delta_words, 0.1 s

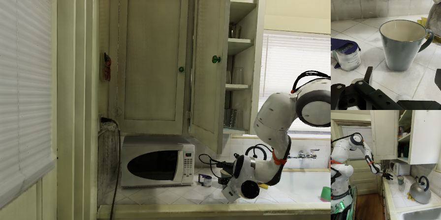R 396 455 987, 14 35 93, 99 2 -15, 88. Camera 545, 0 6 100, 100 -4 0

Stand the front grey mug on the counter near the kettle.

R right 8 up 4 near 3 cw 1 tipright 1
